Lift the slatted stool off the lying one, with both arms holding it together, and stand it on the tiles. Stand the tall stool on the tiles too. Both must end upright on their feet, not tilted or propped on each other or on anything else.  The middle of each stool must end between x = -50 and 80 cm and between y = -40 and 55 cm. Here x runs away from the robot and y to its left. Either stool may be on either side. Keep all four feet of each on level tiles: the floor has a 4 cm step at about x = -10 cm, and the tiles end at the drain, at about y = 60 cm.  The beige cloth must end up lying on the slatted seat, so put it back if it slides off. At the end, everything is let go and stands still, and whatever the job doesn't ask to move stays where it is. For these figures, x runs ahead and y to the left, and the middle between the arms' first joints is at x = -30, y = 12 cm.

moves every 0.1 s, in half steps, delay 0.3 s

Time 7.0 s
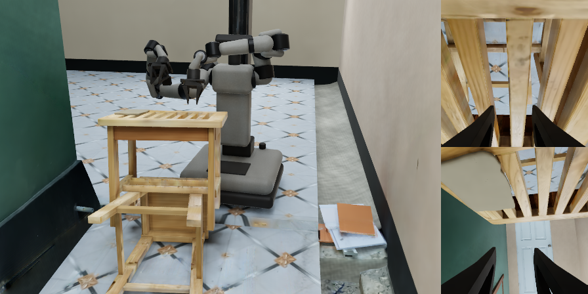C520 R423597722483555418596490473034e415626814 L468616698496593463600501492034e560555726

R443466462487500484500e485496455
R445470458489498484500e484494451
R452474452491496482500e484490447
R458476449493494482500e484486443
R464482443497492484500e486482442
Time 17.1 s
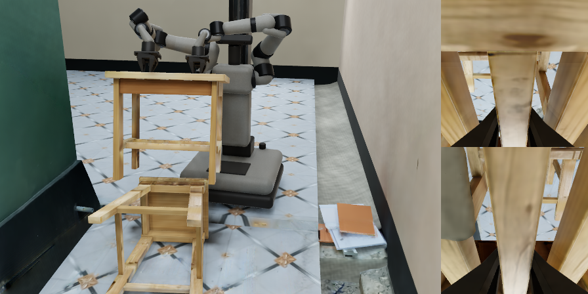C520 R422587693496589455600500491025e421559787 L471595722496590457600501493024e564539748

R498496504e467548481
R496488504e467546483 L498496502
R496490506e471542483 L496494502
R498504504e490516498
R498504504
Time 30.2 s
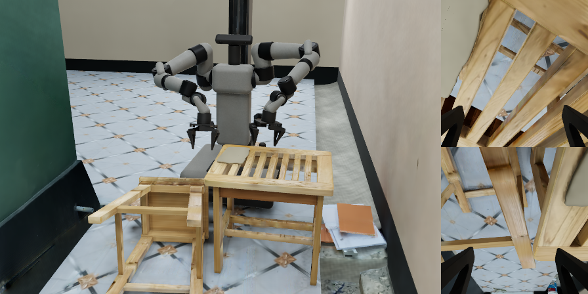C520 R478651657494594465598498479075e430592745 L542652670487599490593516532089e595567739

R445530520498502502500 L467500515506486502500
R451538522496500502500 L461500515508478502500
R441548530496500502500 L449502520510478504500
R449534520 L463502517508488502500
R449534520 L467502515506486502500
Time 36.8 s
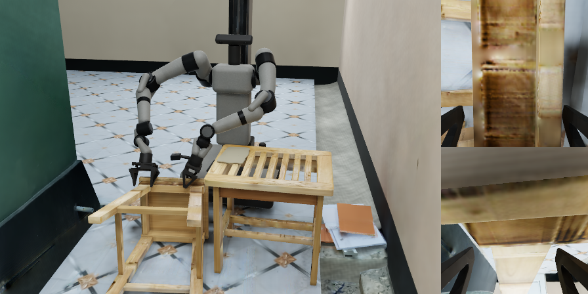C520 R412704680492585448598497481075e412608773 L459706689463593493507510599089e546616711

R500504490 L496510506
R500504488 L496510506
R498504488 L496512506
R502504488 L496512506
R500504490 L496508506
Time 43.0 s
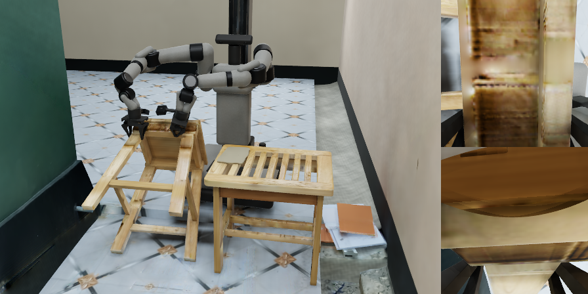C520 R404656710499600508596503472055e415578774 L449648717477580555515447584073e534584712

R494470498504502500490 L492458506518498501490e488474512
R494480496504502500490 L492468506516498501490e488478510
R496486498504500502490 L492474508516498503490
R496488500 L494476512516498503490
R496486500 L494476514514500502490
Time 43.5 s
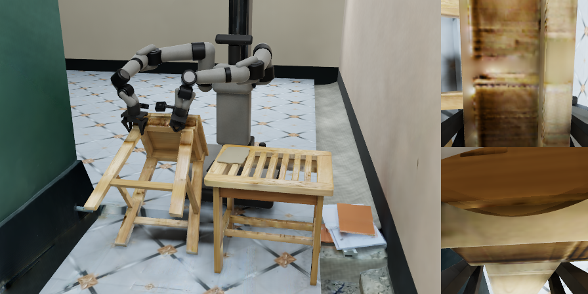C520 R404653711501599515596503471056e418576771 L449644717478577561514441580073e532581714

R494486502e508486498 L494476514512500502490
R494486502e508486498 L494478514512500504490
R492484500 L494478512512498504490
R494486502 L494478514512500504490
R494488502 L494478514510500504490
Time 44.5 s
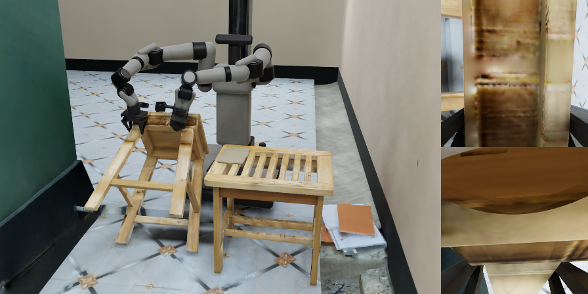C520 R404652711500599516596504472056e419575769 L449642717477573565513436576075e532580714

R496498498 L496494504
L498494504
L498496504
L498496504
R498504500 L496500506
R496508500 L496504506
R498510500 L498506504
R498512500 L498508502
R498512500 L498508502
R498512498 L498508502
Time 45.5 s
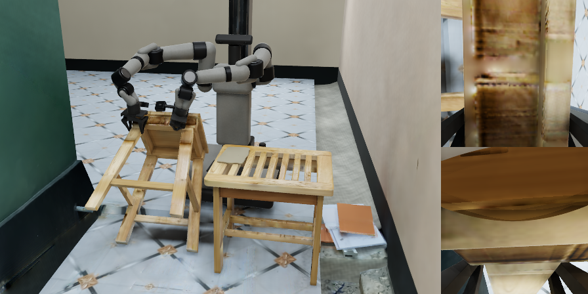C520 R404652711500599515596504472055e419575769 L449642717477572565513436576075e532580714

R498512498 L498508502
R498512498 L500508502
R498512498 L500508502
R498512498 L500508502
R498512498 L500508502
R498512498 L500508502
R500504500500500500521 L500504500
R502498500500500500521 L500500500500500500490
R502474494494500500520
R506458492492500500500
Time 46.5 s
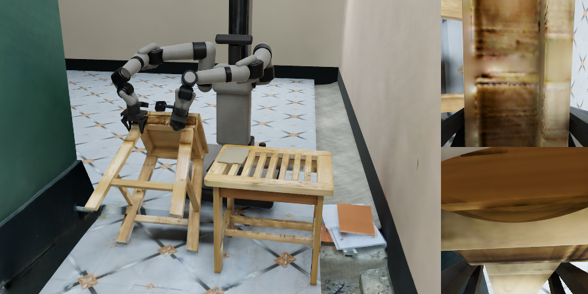C520 R404652712500599515596504472056e419574770 L449642717476572565513436575075e532581714

R506450494490500500500
R508448492490498500500
R490470508
R473486517
R451510524498500496500
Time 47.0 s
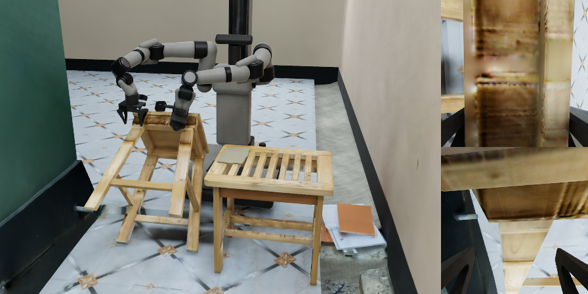C520 R402639709496600506596505471075e420570774 L449642717476572566513435575075e532581714

R445522530494496496500
R461526525496498496500
R461542531496498496500
R455546525490494496500
R441552532488494496500
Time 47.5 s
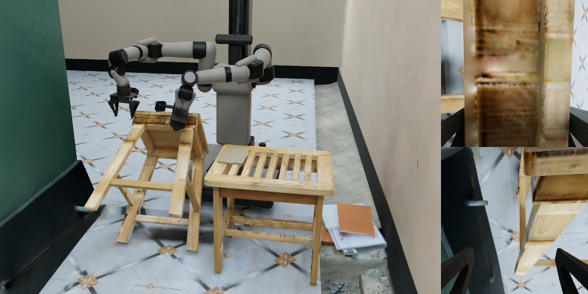C520 R389634712494600498596505473075e416571780 L449642717476572566513435575075e532581714

R461552535
R471558533496496496500e495506526 L498500496e496490506
R469554519484492495500e499500534 L498498492e494488508
R457558531482494497500 L498496492
R461568541480498499500 L498496492502500500490
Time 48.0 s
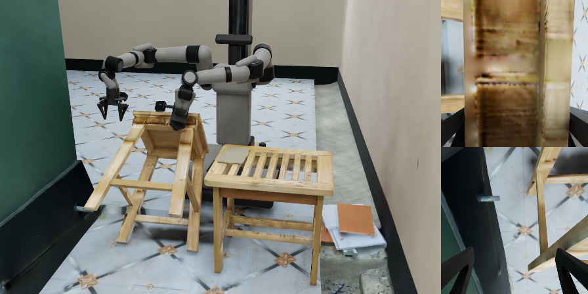C520 R377640716494599487597503476075e411577790 L449642717476572566513435575075e532580714

R481590545482496497500 L498496490
R492594546484496495500 L498496492
R503588538482498495500 L498496492
R509584532478500497500 L498496490502500500490
R513588536480500497500 L498496490
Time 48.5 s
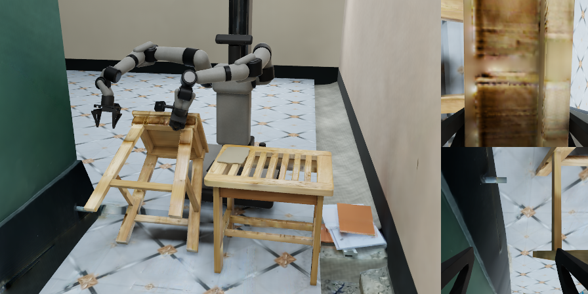C520 R366653722490593466598503480075e411576799 L448641715476571567513434574075e530579715

R515590539480502499500 L498496490
R515588535478502499500 L498496492502502498490
R517592537480502499500 L498496490
R517592537480502499500 L498496494
R517592537478502497500 L498498492
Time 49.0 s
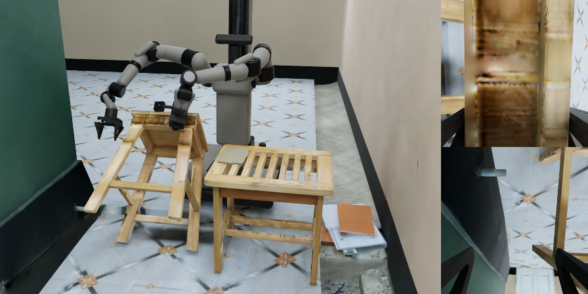C520 R366668727488583445598502482075e412576803 L448640713476569568512433573075e529579716

R513594540478502499500 L498498490500502500490
R521598537480502497500 L498496492
R525600539480502497500 L498496492500502500490
R521596539478504497500 L498498490
R523598543478504497500 L498496490500502498490
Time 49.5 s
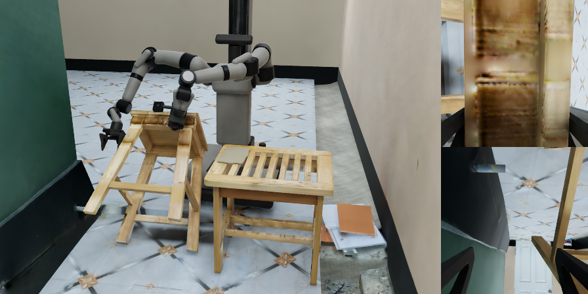C520 R367685733486567428598502483075e410585801 L447640711476568569512432572075e527578717

R531600543480502497500 L498496490
R535596539480500497500 L498496492500502500490
R551584532478500497500 L500498494
R565572526476500497500 L500500496
R567566526480502497500
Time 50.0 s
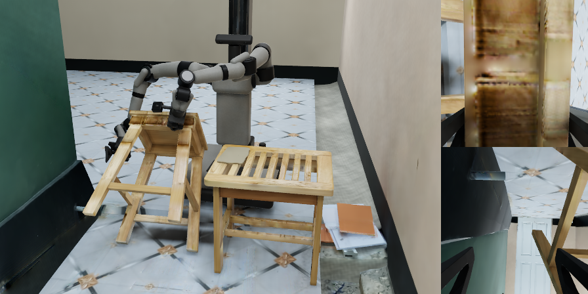C520 R369702739482549415598503481075e409605799 L447639709476567570512431571075e525578717

R575550518484502497500e513560522
R582530511486502500500e511538522
R578522515490500498500
R574520516492502496500
R574514510492502498500
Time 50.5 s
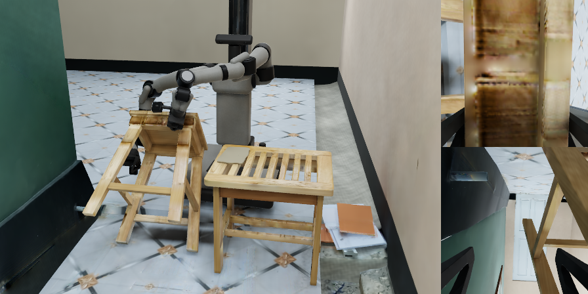C520 R384710739482529406598502482075e411622800 L447639708476567570512430571075e524578718

R566514508494500496500
R560512506494502496500
R548508506494502498500
R550512508
R540512507498502496500 Le494492506
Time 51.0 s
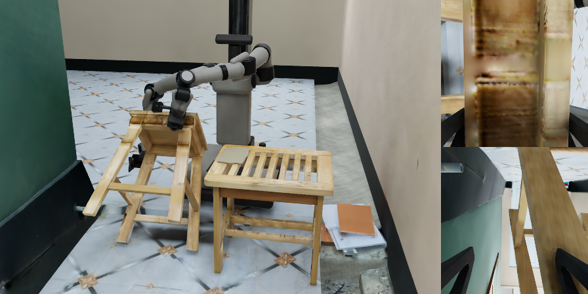C520 R395711740481523405598504481075e412625801 L447639709477567570512430571075e524578718

R528510509 Le494492506
R526510509
R526510511500502496500
R528510509
R526510511498502494500
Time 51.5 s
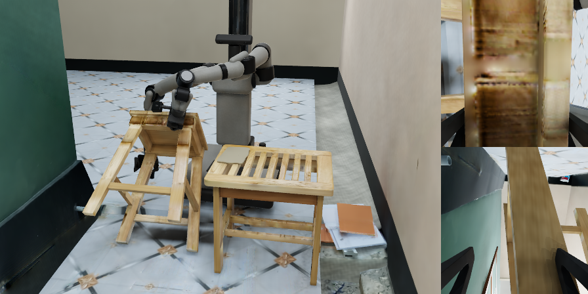C520 R401711739481521404598504481075e413627801 L447639709477568570513431571075e524577718

R526512511
R526512513500500496500
R526512511
R518510507
R510504498
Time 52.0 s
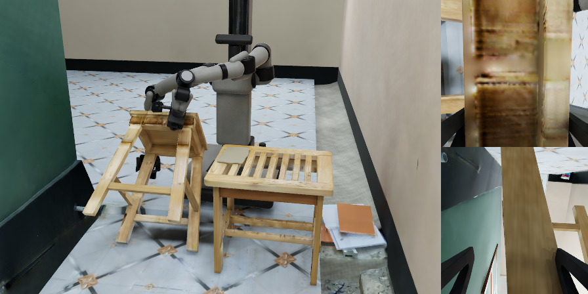C520 R405710739481519404598502481075e413627800 L447639709477567570513431571075e524577718

R510506504
R514512512
R512512512
R512512512
R508510510
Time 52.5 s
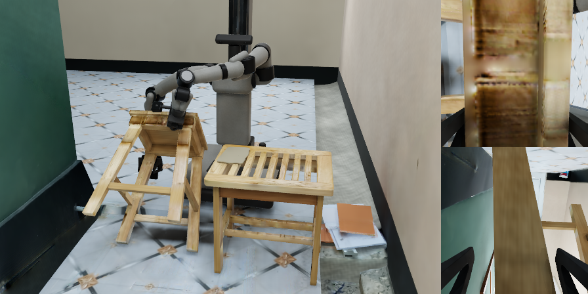C520 R406710739482518403598503482075e414628798 L447639709477567570513431571075e524577718

R504506508
R502504506
R500502504
hold
hold
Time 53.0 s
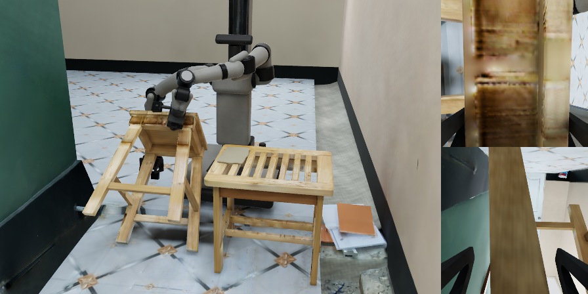C520 R407711739482519403598501482075e414628797 L447639709477567570513431571075e524577718

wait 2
R500490488492502502500
R499478474484502501500
R497470456480500503500
R492464450478502505500
R499480470486500504500
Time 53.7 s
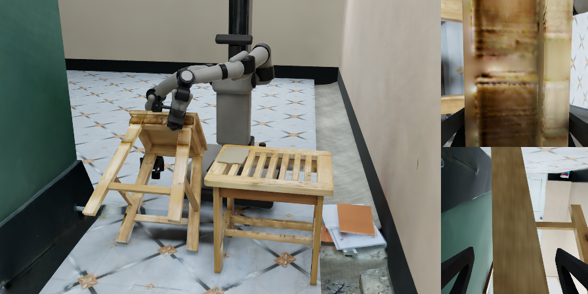C520 R407710739480514403598501480075e416630795 L447639709477567570513431571075e524577718

R501486482490502504500
R506494494496500504460
R506496498498500504460
R502496498500500504460
R502496498500500506460
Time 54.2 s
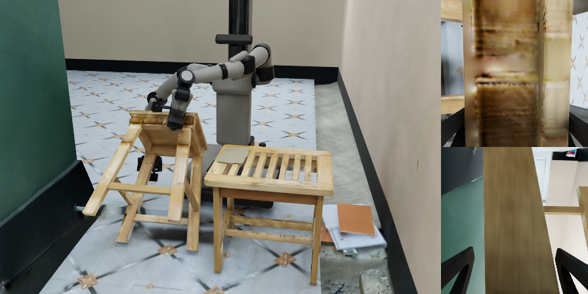C520 R406707733479505402598499479059e417633792 L447639709477567570513431571074e524577718

R502498498500500504460
R504498498500500504460
R504498498
R504498498
R504498498
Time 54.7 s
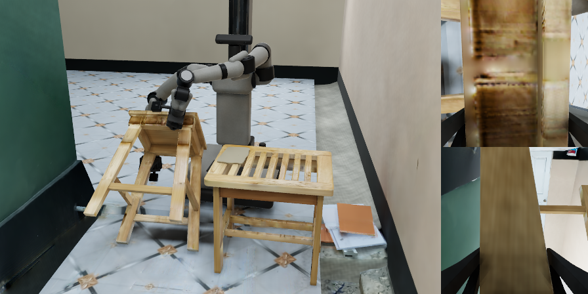C520 R406706733479505402598499479056e417633792 L446639709477568570513431571074e523577719

R504498498
R504498498
R506498498
R506498498
R506498500
R506498500
R506498500
R506498500
R504500500500498500490 L500500500500500500517
L498500500500500500517
L496488488498494506516
R502496498 L505496468490488506500
R502494496 L507490456488484510500
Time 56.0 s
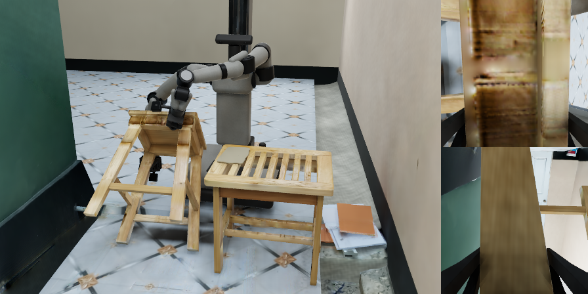C520 R406707734479506402598500479056e417633792 L445636710476565572515430569088e524577718

R502492496 L510488448486482510500
R502492496 L514484446482480509500
R502492496 L518476449480480507500
R502492496 L519492461482486501500
R502492496 L525492471480488497500
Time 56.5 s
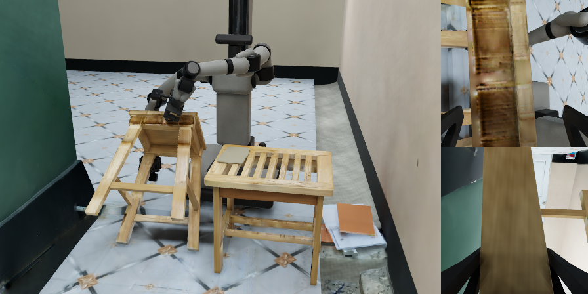C520 R405707734479506402598501479055e417633793 L443625704459563566518435574090e531573717

R502494496 L529482479476488495500
R502494496 L527488479478488493500
R500488488500500498490 L529482473476488493500
R499482480504500498490 L533482475476486493500
R497484482 L531490475480488493500
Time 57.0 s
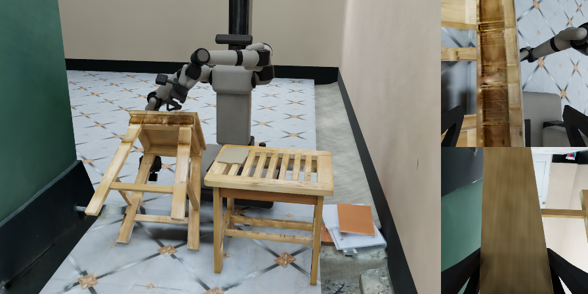C520 R405707734479507402598501479055e416631792 L445610701449568553517447583090e540567717

R495482476508498498490 L529482473478488495500
R493478468514498498490 L531480471476486495500
R497480468510496498490 L529488473480486493500
R491476462514498498490 L521510473488490492500
R490472450520498497490 L517536477494492490500
